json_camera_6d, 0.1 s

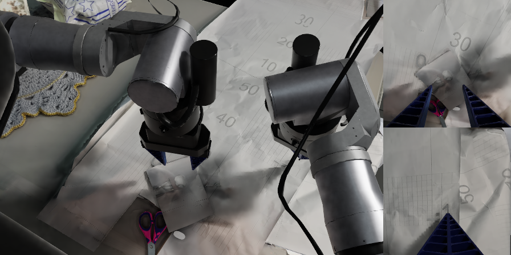R 219 54 770, 22 30 93, 83 44 -34, 1. L -24 68 744, 5 52 85, 98 14 -15, 55. Camera 711, 0 -57 -82
{"right": {"position": [0.219, 0.054, 0.770], "rotation": [0.516, -0.843, 0.152, 0.827, 0.445, -0.343], "gripper": 0.001}, "left": {"position": [-0.024, 0.068, 0.744], "rotation": [0.199, -0.844, 0.498, 0.979, 0.143, -0.147], "gripper": 0.055}}

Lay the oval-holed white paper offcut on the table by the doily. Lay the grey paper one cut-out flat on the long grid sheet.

{"right": {"position": [0.219, 0.054, 0.771], "rotation": [0.517, -0.842, 0.152, 0.827, 0.445, -0.344], "gripper": 0.000}, "left": {"position": [-0.017, 0.072, 0.751], "rotation": [0.042, -0.848, 0.528, 0.998, 0.007, -0.068], "gripper": 0.055}}
